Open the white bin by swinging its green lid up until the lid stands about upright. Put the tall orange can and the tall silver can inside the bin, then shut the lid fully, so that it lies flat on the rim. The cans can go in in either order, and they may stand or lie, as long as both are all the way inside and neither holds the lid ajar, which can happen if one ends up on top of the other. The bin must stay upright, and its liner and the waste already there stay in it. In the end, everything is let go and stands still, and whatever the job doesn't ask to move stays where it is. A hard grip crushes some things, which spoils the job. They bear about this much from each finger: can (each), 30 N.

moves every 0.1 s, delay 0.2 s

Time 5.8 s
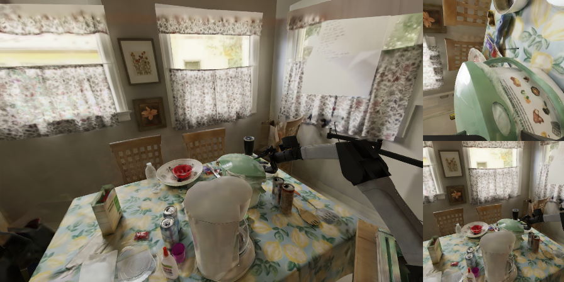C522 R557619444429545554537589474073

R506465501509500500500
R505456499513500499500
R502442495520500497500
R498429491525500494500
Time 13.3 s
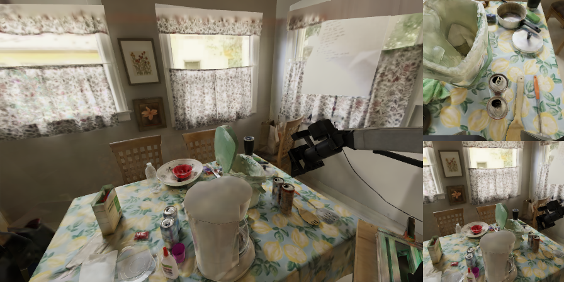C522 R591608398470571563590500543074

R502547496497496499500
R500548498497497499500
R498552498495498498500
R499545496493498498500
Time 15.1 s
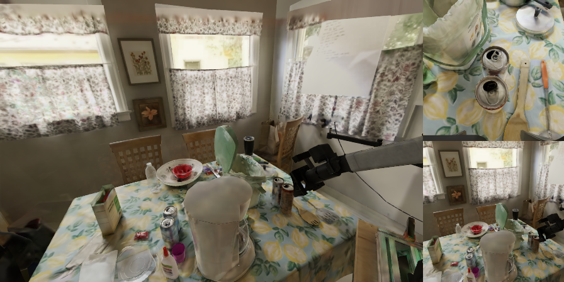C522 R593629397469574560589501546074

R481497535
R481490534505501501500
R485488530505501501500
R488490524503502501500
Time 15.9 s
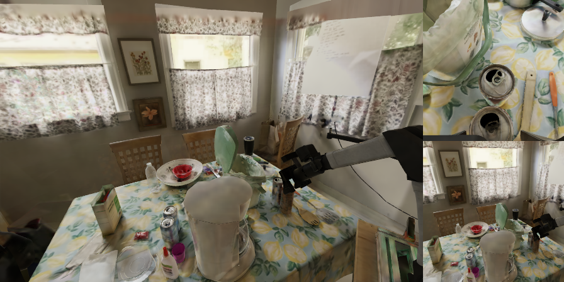C522 R587635409467574558588501548074

R495491507502503501500
R495491507502502501500
R495491507
R497492506
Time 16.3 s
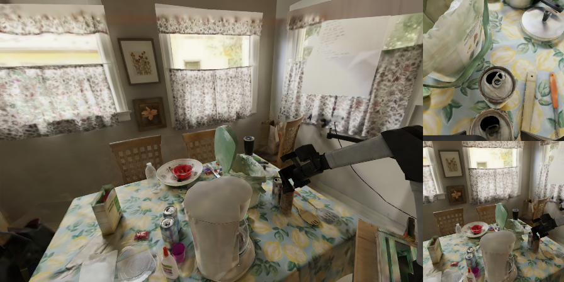C522 R586634409467574559588501548074

R498495504
hold
hold
hold
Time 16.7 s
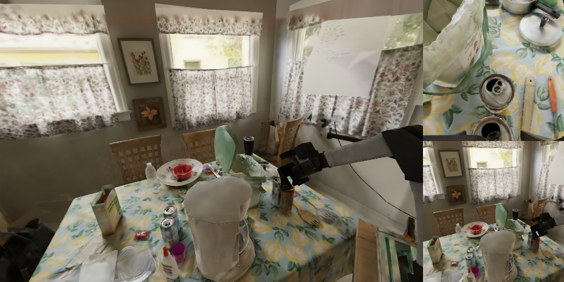C522 R585632411468573560589501547074

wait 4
R500500500500500500493
R500500500500500500493
R500500500500500500487
R500500500500500500487
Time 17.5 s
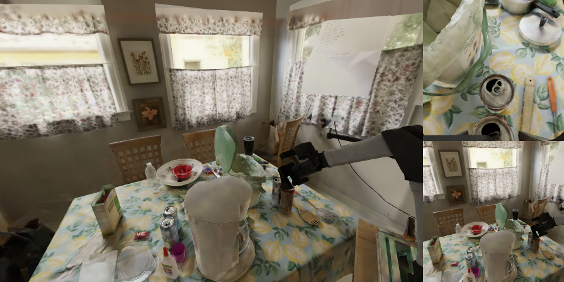C522 R585632411468573560589501546065

R500500500500500500487
R500500500500500500490
R500500500500500500491
R500500500500500500492
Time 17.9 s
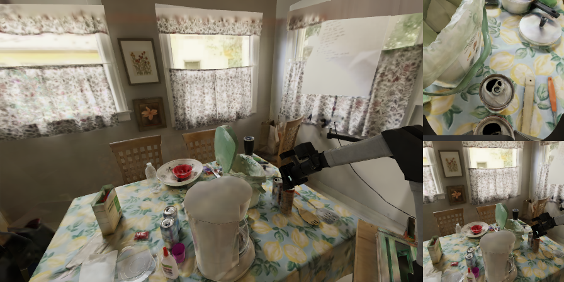C522 R585632411468573560589501546053

R500500500500500500493
R500500500500500500493
R500497500
R500493501501500500490
R502481497
R503470493
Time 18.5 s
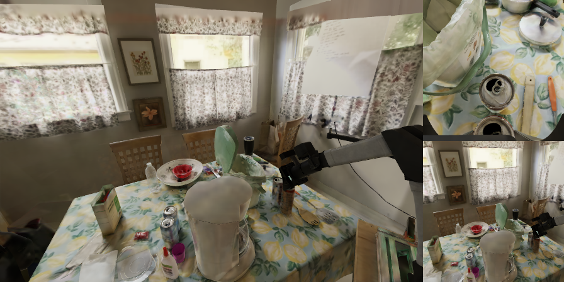C522 R586632411468573560589501546052

R504456491
R504442494505500501490
R502426500507500502490
R501419503508500502490
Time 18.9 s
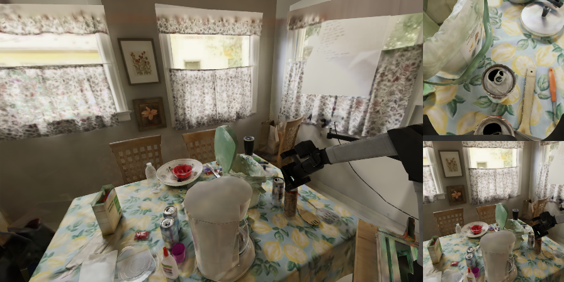C522 R587628406469578555589502546051

R501416504508500502490
R501417504508500502490
R501418504508500502490
R501419503508500502490
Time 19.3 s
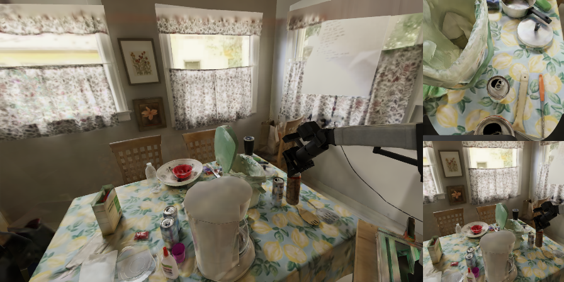C522 R587605406469578555589502546051

R501421504508500502490
R501428506506500502490
R500447507504500501490
R500461508
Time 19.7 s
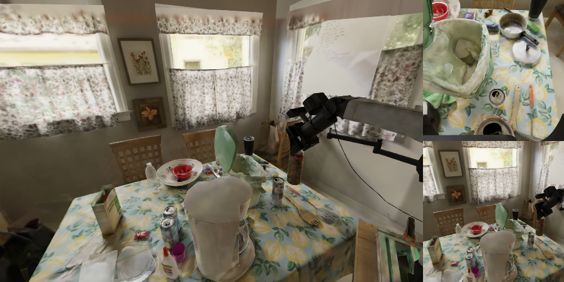C522 R587577406468574560589501546051

R501480506
R501491505
R502499502
R502501501
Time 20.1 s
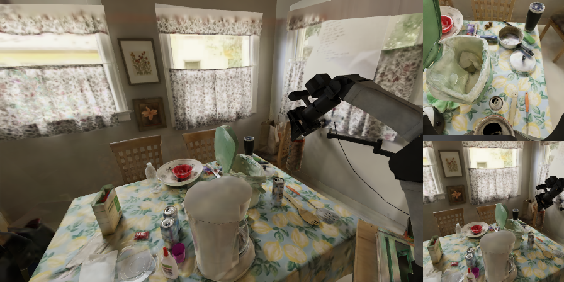C522 R586567408467572562589500546051

R502501501
R502500501
R502500500
R502500500
R502500500
hold
R485500506503501502490
R468501512506501503490
R450504517508502505490
R438511517507503505490
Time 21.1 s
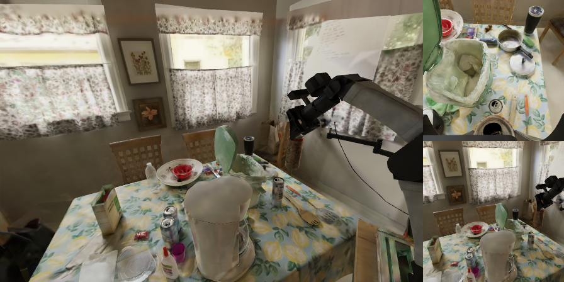C522 R583566412467567566589499546051

R435515520507505505490
R437518522506507505490
R446523522504508504490
R452522522504508504490
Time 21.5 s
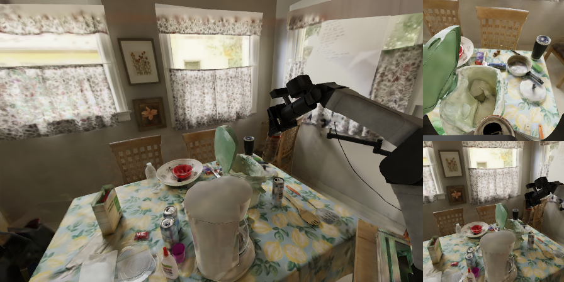C522 R560565418461555574588499547051

R468522519502507502490
R481523516499506501490
R491529514496504499490
R494535513494503499490
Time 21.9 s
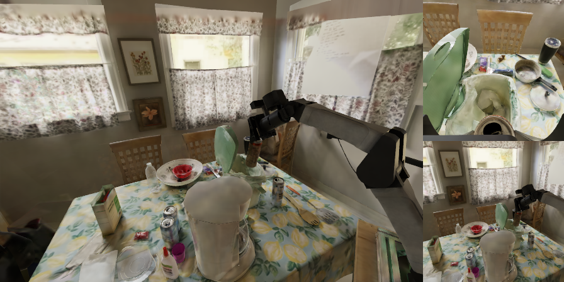C522 R547576424464554576590499543051

R494544512493502498490
R494550512492502498490
R494554511491501497490
R495559510490501497490
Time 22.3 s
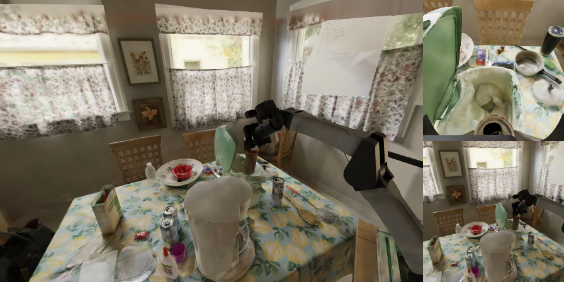C522 R544588428467560573591499542051

R495560510490501497490
R496556510491501498490
R496549509493501499490
R497542510495501500490
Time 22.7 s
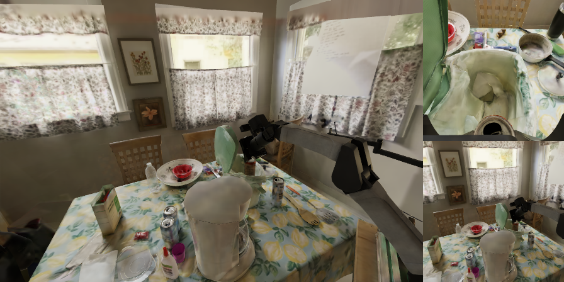C522 R543607430472569566591498541051

R498530508497501501490
R500524506497501501490
R501523504496501501490
R502525503496500501490
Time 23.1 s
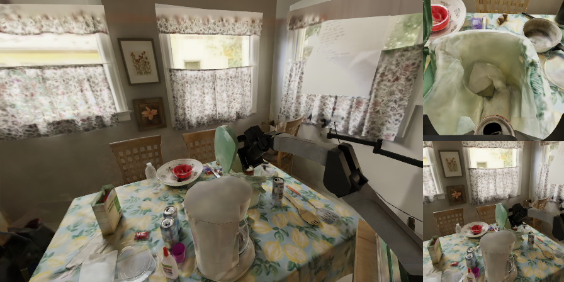C522 R542617432473571565591498541051

R502521503497500501490
R503515502497501501490
R504514500496501500490
R504513501497501500490
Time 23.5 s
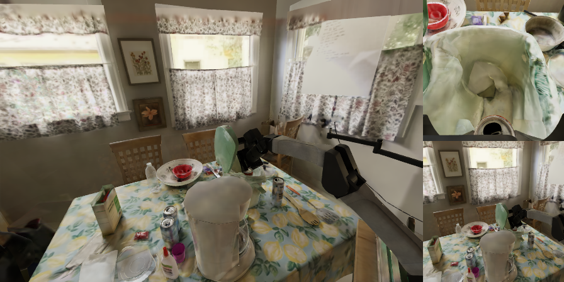C522 R541620433472572564591498541051

R504512501497501500490
R504509501
R503507501
R502506501
